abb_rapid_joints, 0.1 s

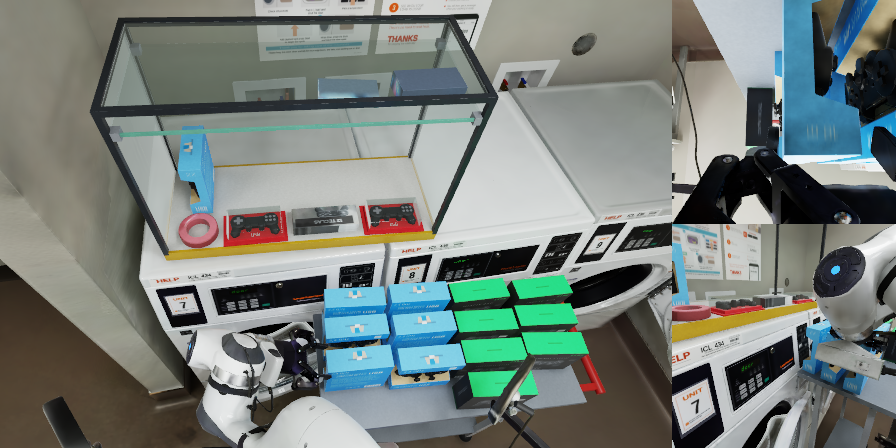R joints 60 -35 -31 -153 -60 79 138, 330 -75 -24, 6 -84 -54, 100 7 0, 71. Camera 4 -12 1028, 58 -8 -81, -5 -100 7
MoveAbsJ [60.2,-34.8,-30.9,-153.5,-60.5,78.6,137.9], vmax, fine, tool0;
g_MoveTo 71.3;

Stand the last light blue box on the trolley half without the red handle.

MoveAbsJ [61.9,-32.6,-28.9,-151.0,-57.9,76.1,138.5], vmax, fine, tool0;
g_MoveTo 70.9;
